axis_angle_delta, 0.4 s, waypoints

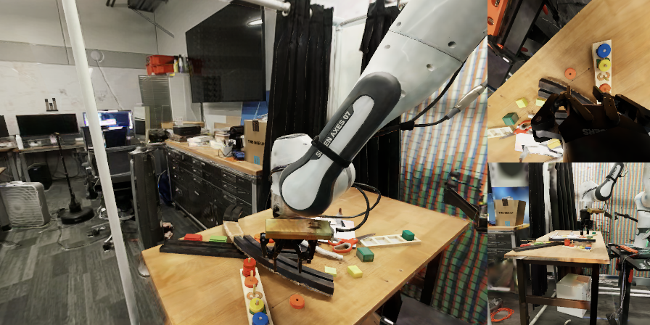R 432 13 90, -1 0 -100, 76 65 -1, 54. Camera 130 459 508, 69 -68 -24, -70 -71 -2

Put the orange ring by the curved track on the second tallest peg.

position: -3.3 -0.2 -2.4; rotation: -0.04 -0.15 -0.99 3.2; gripper: 5.4
